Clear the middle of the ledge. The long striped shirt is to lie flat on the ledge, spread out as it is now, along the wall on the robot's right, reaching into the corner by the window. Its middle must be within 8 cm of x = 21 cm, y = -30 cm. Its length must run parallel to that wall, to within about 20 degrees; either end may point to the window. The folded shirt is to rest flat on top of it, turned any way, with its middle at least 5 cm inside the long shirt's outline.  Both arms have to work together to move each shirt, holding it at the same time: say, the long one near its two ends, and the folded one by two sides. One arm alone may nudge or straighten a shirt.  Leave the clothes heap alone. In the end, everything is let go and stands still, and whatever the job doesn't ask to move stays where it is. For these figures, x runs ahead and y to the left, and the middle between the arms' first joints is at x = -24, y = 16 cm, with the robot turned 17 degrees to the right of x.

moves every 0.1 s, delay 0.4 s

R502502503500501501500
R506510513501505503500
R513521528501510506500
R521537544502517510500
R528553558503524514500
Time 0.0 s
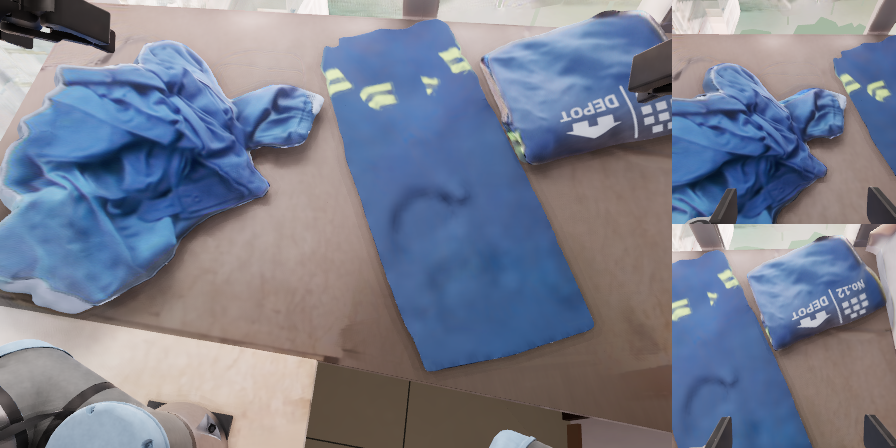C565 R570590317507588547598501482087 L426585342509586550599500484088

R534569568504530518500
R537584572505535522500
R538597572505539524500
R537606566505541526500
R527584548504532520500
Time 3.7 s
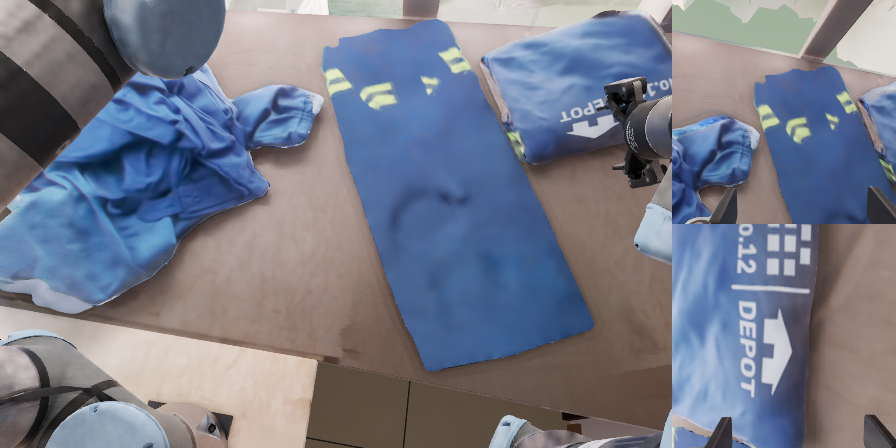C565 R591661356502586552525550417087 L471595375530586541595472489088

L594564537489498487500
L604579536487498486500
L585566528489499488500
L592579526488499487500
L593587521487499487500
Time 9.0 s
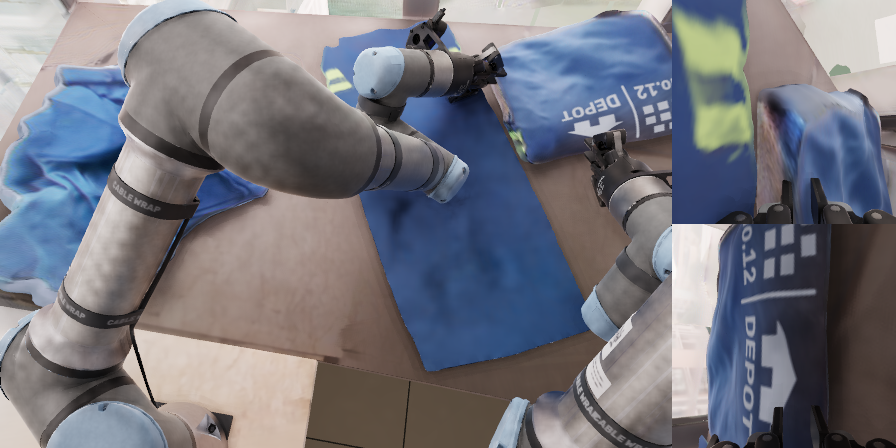C565 R594679365503552586515584449022 L563682410577551539552415509016

R498502504500500500494 L502501501500500500489
R498502503500500500494
R499501503500500500489 L501500500500500500491
R499501503500500500489 L500500500500500500492
R499501503500500500483 L500500500500500500492
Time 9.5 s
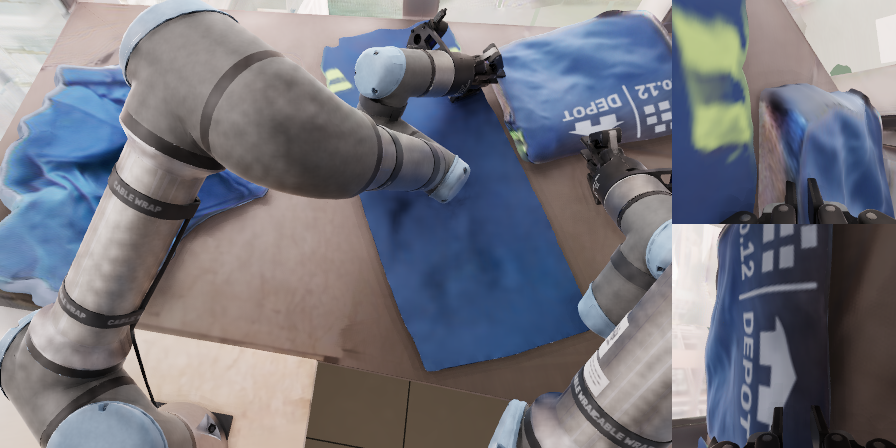C565 R593681367503551586515585449022 L563683410576551539552415509010

R498502503500500500484
R498502502500500500488
R498502501500499500489
R498499501500499500490 L500498499
R498497501500499500491 L500496499
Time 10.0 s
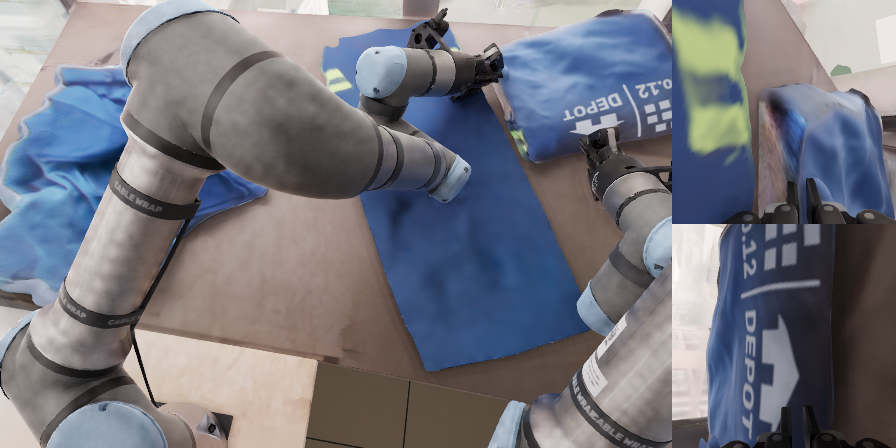C565 R593680367503551586515585449011 L563683410576551539552415509009

R498493501500499500491 L500492499
R498489500 L501488498
R498490500 L501488498
R498492500 L501490498
R498495500 L501493499
R498497500 L501495499
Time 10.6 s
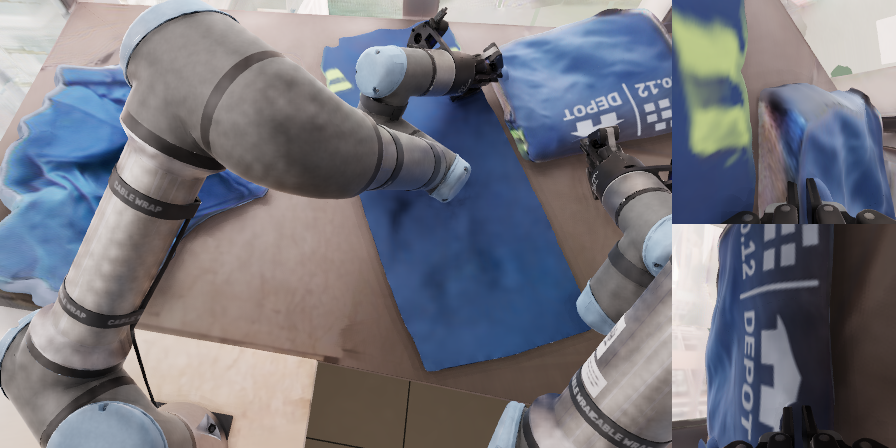C565 R593680368504551586515585449009 L563682410576551540553415509009

R498499500 L501496499
R498499500 L501496499
L501496499
L501497499
L501497499
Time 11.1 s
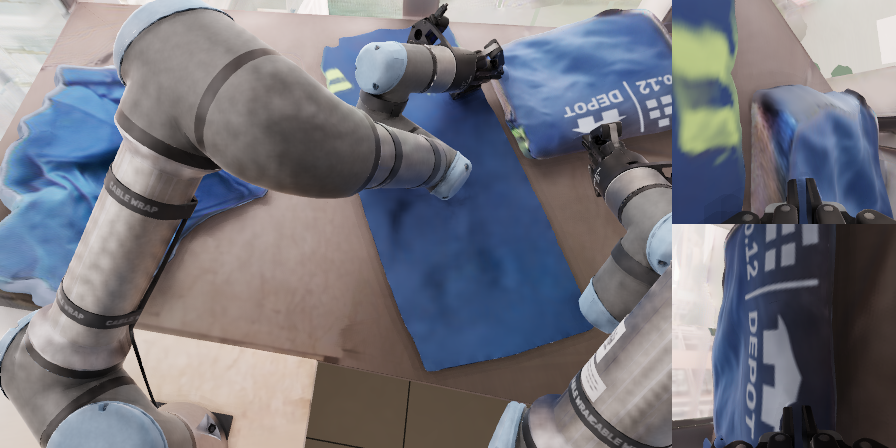C565 R593678368504551586515585449009 L563681410576552539553415509009

L501497499
L501497499
L501497499
L501497499
L501497499
R495497498 L497493497
R491494496499500500491 L493489494500500501492
R488491494 L489485492499500502492
R485490492498500500491 L487482491499500503492
R485489492 L486482490499500503492
R484490491497500500491 L485482490500500503492
R483490491 L484482489500501503492
R481491490497500499491 L483483488500501503491
R481491490 L482484488500501503491
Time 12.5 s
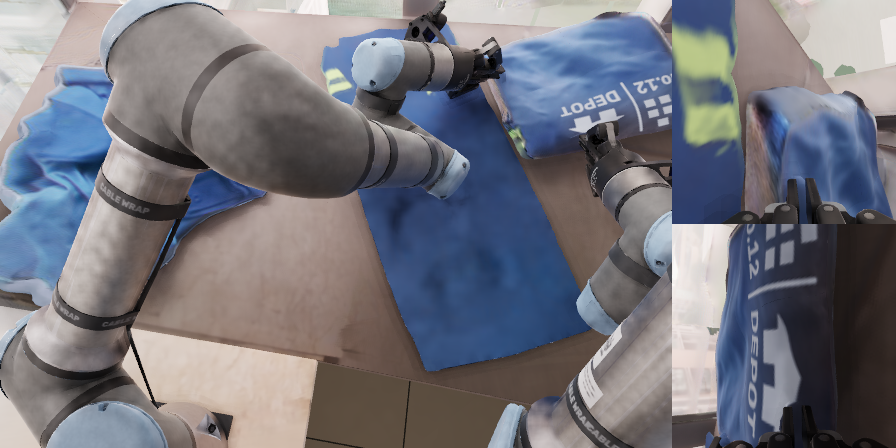C565 R591676367503552586515584449009 L561678409575553539554416510009

R481492490 L483485488
R481493490 L483487488499501503491
R480495490498500500491 L482489487
R479496489 L482490487
R478496489 L481491487500501502491
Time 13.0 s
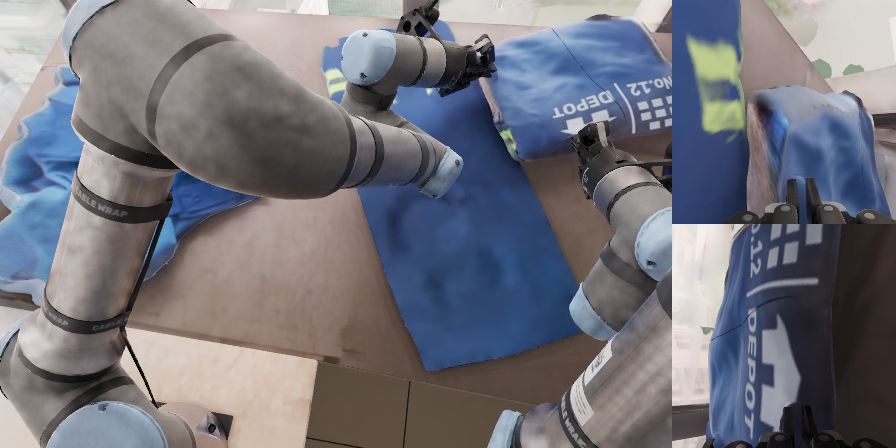C565 R586673364504554584516583446009 L556674406573556539557419510009

R479496489498500499491 L482491487
R478497489 L481492487500501502491
R478497488 L481493486
R478498488498500499491 L480493486499501502491
R478498488 L480493486499501502491
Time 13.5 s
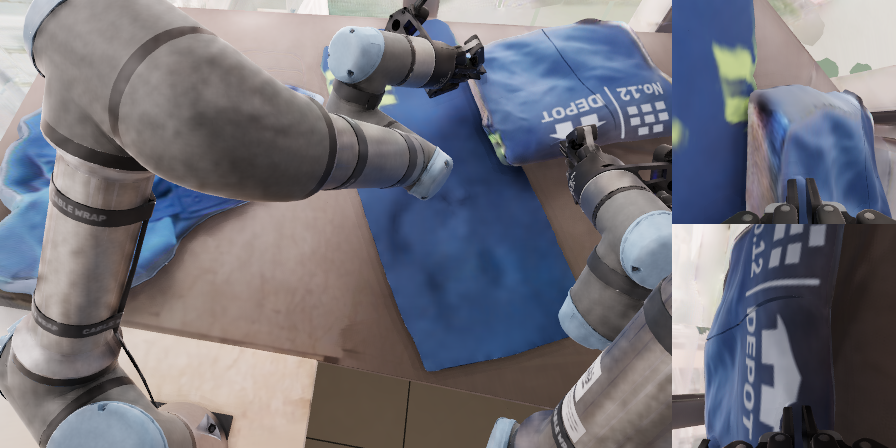C565 R580671361504555583516582445009 L550672403572558539559420510010

R479497489 L481494487
R479498489 L481494487500501502491
R478498489499500500491 L481495487
R478498489 L481495486500501502491
R477498489499501500491 L480496486
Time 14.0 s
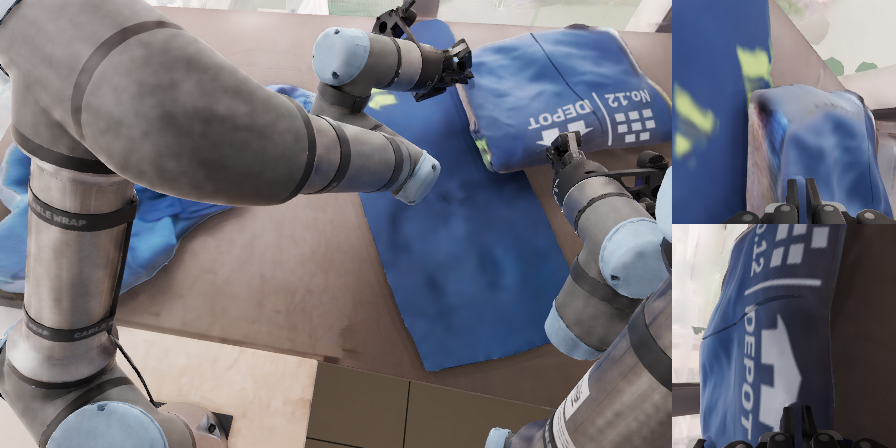C565 R573671357505557582517581444009 L544671400570560538562422511010

R478498489 L481495487500501502491
R478498489498501500491 L481496487
R478499489 L481496487499501502491
R478499489 L480497486
R478499488 L480497486499501502491
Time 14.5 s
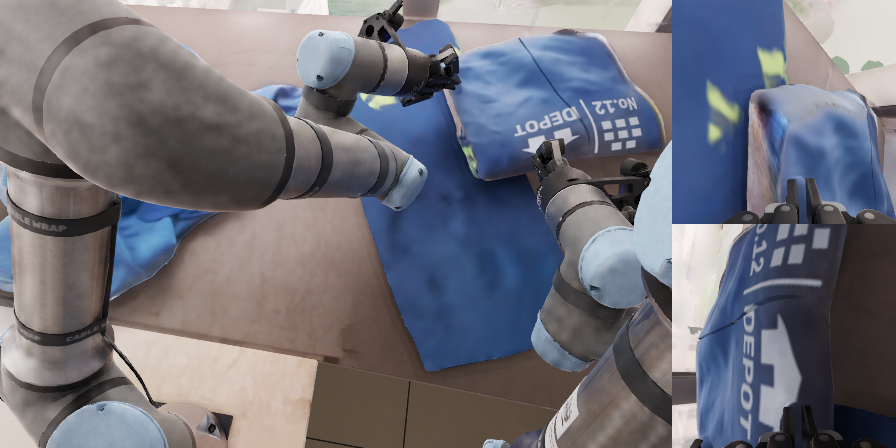C565 R567670354505558581517580442009 L538670396569562538563423510010

R479499489499500499491 L481497487
R479499489 L481497487500501502491
R479499489 L481497487
R478500489499500499491 L480497487500501502491
R478500489 L480497486
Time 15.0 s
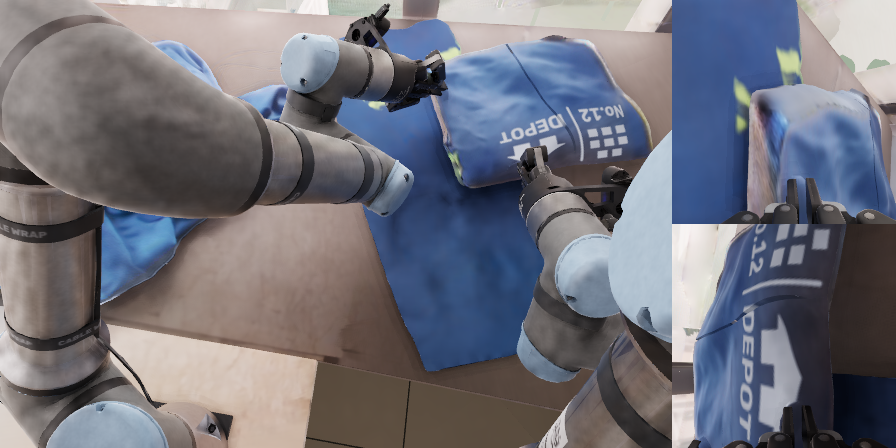C565 R561670350506559580516579441009 L531670393567564537565425511010

R478500489499500500491 L480497487
R478500489 L480497487499501502491
R478499489498500500491 L480497487
R478499489 L480497487
R478499489 L480498486500501502491
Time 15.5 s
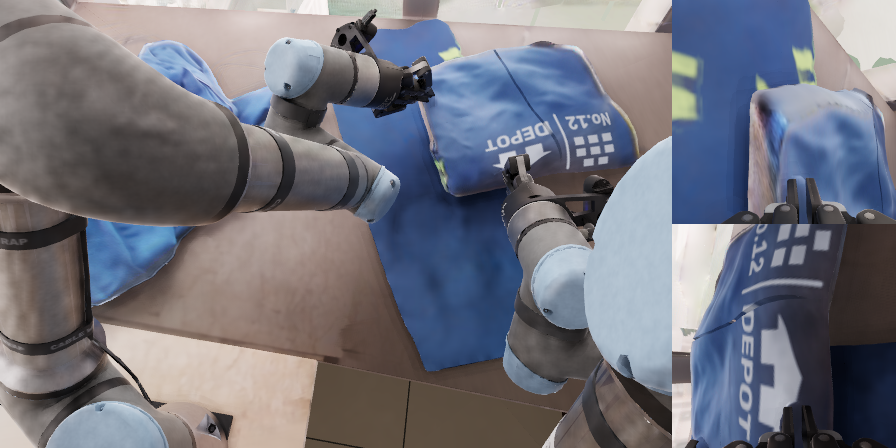C565 R554670347506560580517578440009 L525669389566566537567427511010

R479499489 L481498487
R479500489499501500491 L480498487
R478499489 L480499487500501502491
R478500489 L480499487
R478499489499501499491 L480498487
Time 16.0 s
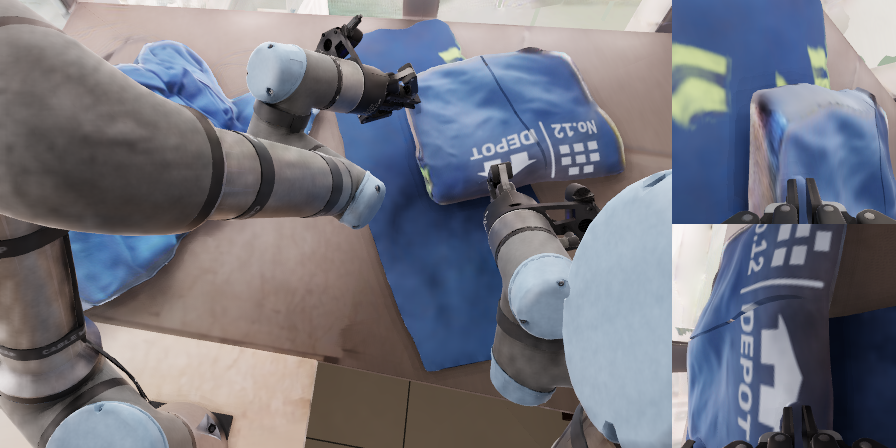C565 R548670343506561579517577439009 L519669386565567536569428511010

R479499490 L480498487499501502491
R479499490 L480498488
R479499490 L480499488
R479499490499500500491 L479499487
R478499490 L479500487500501501491
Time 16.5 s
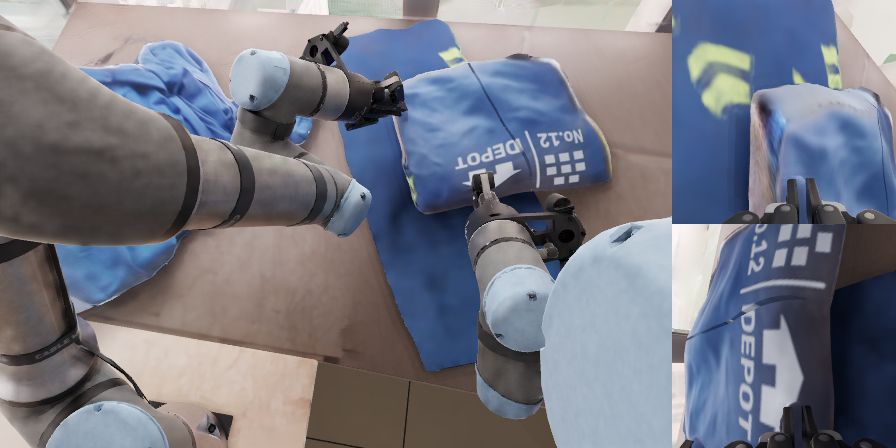C565 R541670339507562578517576438009 L513670383563568536570430510010

R479499490 L480499487
R479500490 L480499488500501502491
R479500490499500500491 L480499488
R478500490 L479500488
R478500490 L479501487
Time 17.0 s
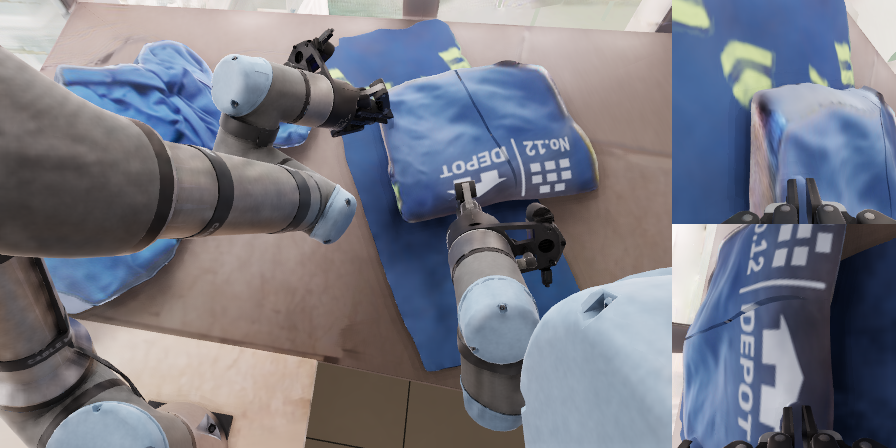C565 R535671336507563577517575437009 L507670379562570535571431511010

R479500490 L479501488500500501491
R479500490 L480502488
R480501491500501500491 L481502489
R482501491 L482503489
R483502492 L484503490
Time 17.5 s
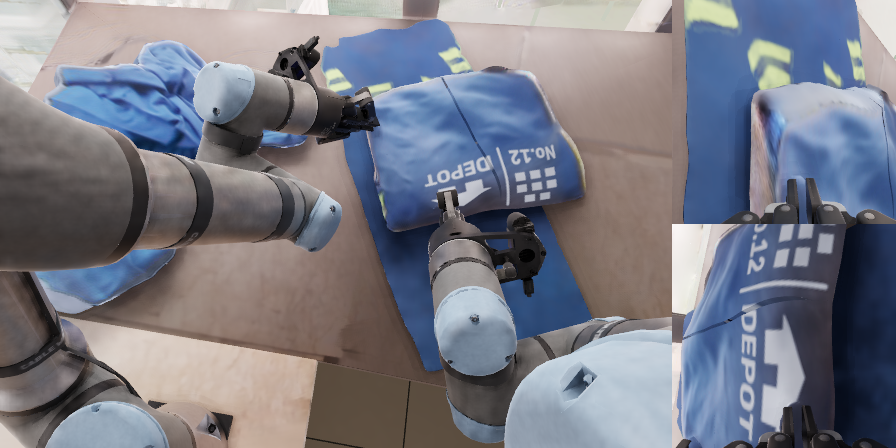C565 R529671333507564576517575436009 L501670376561571535573432510009

R485503493 L485503491
R486503494 L486503491
R487502494 L487502492500501500491
R491502496 L491501494
R493502497 L493502495
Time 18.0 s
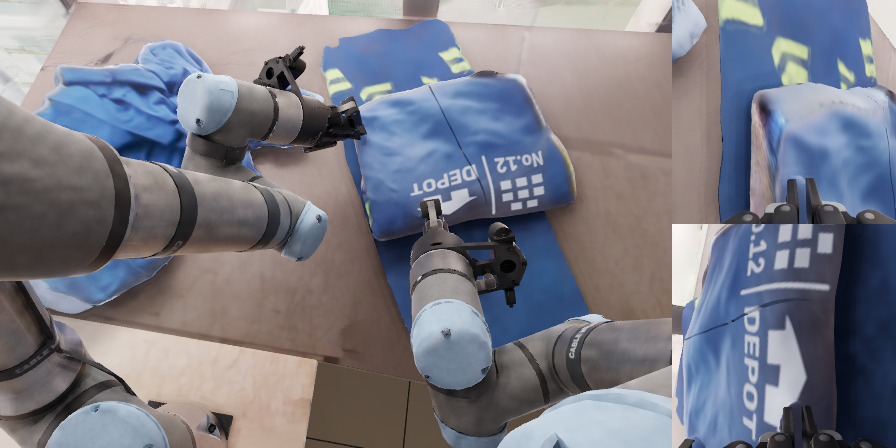C565 R523671329508564576517574436009 L495672373560572535573433511009

R494503498 L494503496
R495504498 L495505496
R495505499 L495505496
R495505499 L495506497
R496505499 L495506497
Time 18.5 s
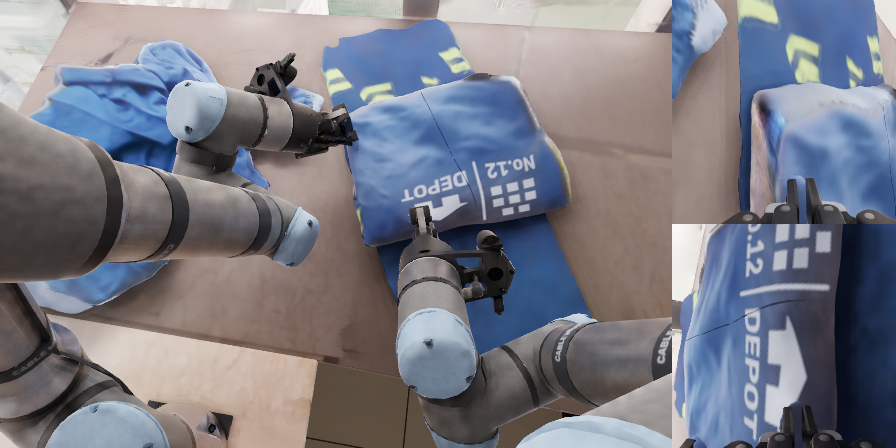C565 R520672328508564576517574435009 L492673371560572535574433510009

R496504499 L496506497
R497503499 L496505497
R497503500 L496505497
R497503500 L497504497
R497503500 L497504498
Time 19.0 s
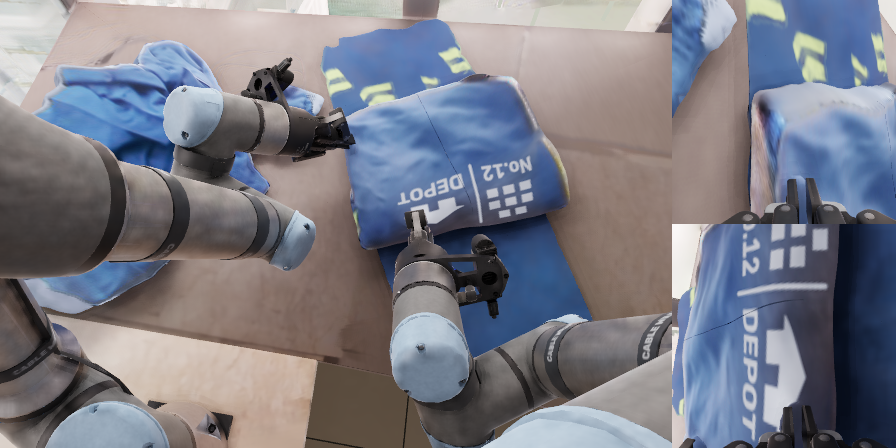C565 R518673327508564576517574435009 L490674370561572535574433510009

R497502500 L497504498
R498502500 L497504498
R498502500 L497503497
R498502500 L497503497
R498502500 L497504497
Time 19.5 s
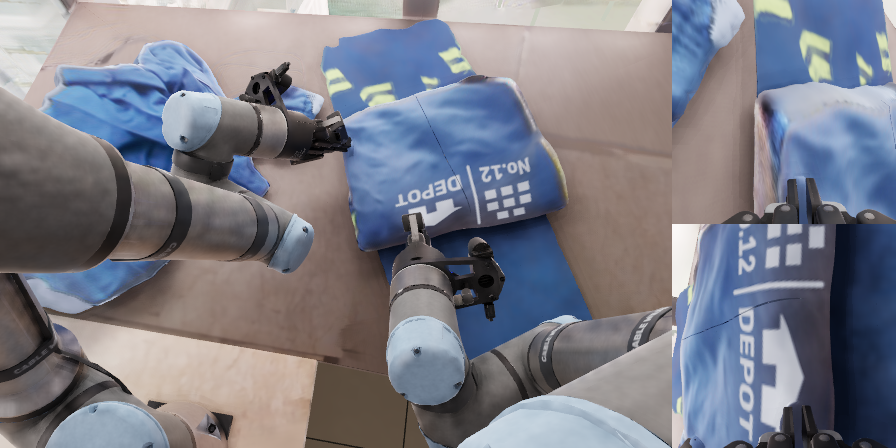C565 R517674326508564576517574435009 L489676369561572535574433510009

R498502500 L497504497
R497502500 L497504497
R497502500 L497505497
R498502500 L497504498
R498502501 L498504498
